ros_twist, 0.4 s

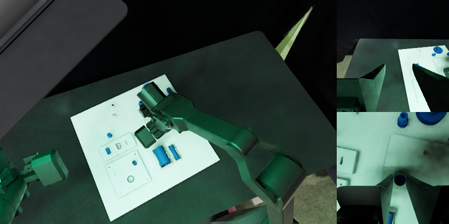R 421 -74 39, 32 11 -94, 33 -94 0, 21. L 353 243 282, 75 -1 -66, 0 -100 1, 50. Camera 131 -8 757, 41 -14 -90, -36 -93 -2

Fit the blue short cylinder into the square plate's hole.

right_twist: {linear: {x: -0.001, y: 0.003, z: 0.000}, angular: {x: 0.01, y: 0.00, z: 0.00}}
right_gripper: {position: 0.000}
left_twist: {linear: {x: 0.000, y: 0.000, z: 0.000}, angular: {x: 0.00, y: 0.00, z: 0.00}}
left_gripper: {position: 0.050}
